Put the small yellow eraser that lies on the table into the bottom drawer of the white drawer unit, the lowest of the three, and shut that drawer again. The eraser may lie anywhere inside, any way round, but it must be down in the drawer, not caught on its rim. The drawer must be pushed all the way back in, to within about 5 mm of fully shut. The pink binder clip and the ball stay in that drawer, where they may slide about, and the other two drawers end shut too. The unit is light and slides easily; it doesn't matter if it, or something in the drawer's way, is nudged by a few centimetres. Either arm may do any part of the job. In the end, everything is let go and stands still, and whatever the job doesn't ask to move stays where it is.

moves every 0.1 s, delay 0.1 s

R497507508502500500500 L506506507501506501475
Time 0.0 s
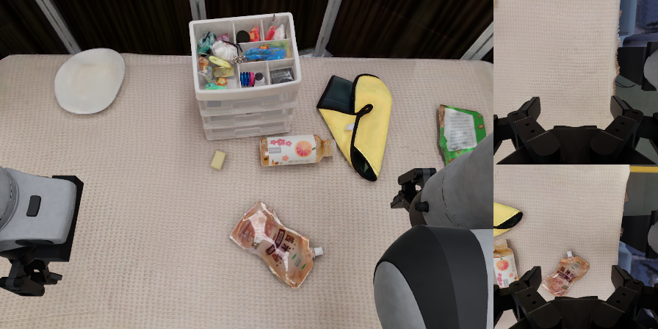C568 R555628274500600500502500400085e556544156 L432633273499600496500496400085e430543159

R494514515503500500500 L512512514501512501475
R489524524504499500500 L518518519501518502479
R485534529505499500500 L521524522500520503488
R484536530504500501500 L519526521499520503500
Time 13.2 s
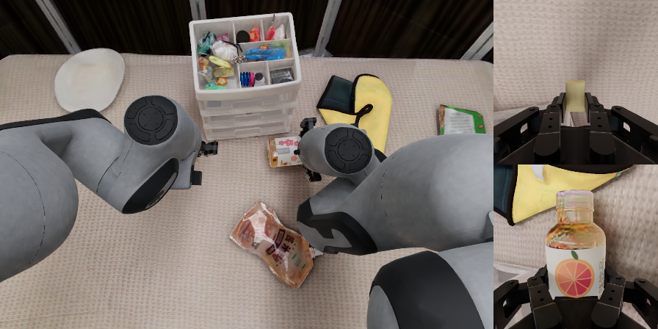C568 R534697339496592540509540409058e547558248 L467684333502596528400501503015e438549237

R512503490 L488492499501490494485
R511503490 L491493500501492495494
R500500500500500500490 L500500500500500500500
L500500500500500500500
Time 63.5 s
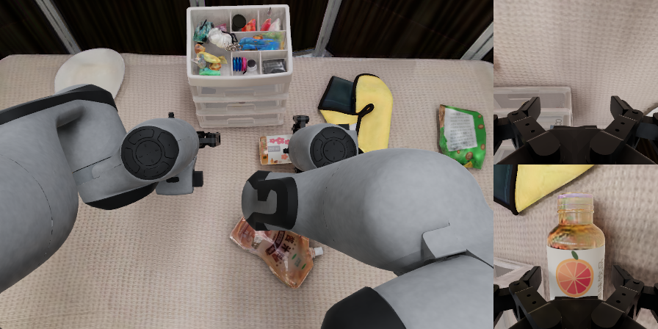C568 R529694339498591542506542409085e538557244 L467677338499588548400500497085e444548235

R501467479
R502466477
R509468476497500500500
R516469476497500501500
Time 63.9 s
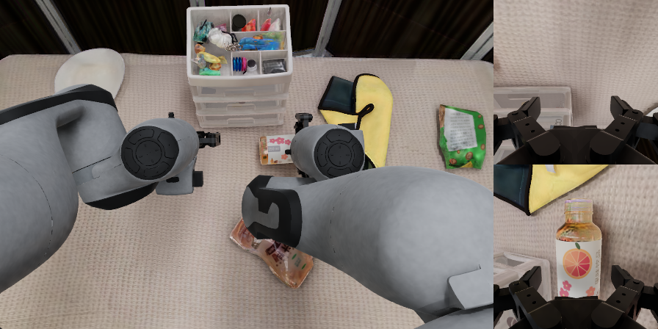C568 R530684335498590543506543410085e539550237 L467677338499588548400500497085e444548235

R527472477496500501500
R536474478496499500500
R534480482497498500500
R534482484497498500500
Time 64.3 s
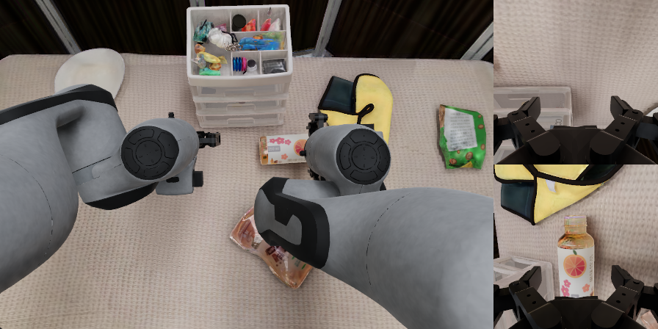C568 R538677331498590543504543410085e543545229 L467677338499588548400500497085e444548235

R530484485497498500500
R525486486497498500500
R520488488497497500500
R515491490498497500500
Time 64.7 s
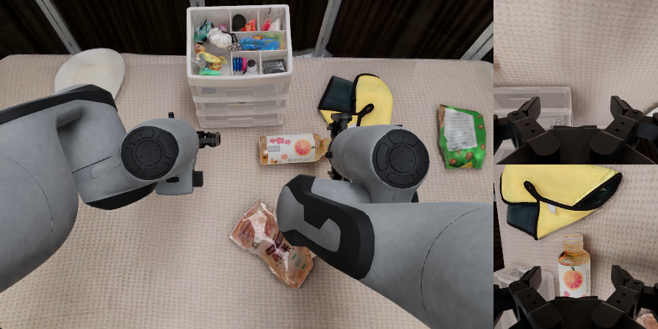C568 R546672328498591542503543410085e548542223 L467677338499588548400500497085e444548235

R514493491498497500500
R512494492498497500500
R510495493497498500500
R509495494497498500500
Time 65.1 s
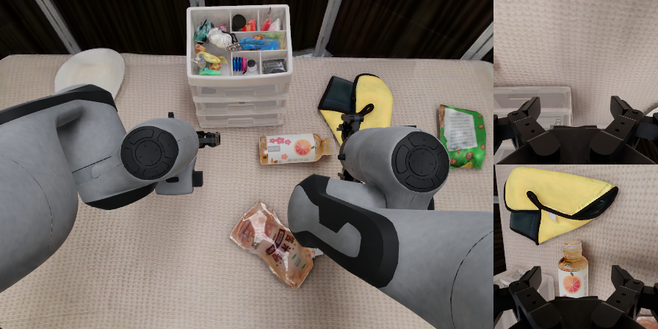C568 R549670326498590543504543410085e551540220 L467677338499588548400500497085e444548235

R509495494497498500500
R510495494498498500500
R510496494498498500500
R508498495498498500500
